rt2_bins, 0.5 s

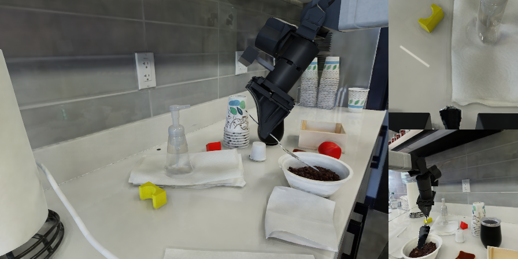R 361 125 139, 33 48 -81, 72 -69 -11, 9. Camera 67 541 310, 76 -57 -31, -61 -79 -4

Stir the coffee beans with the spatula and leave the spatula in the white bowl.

0 107 136 140 150 104 190 255
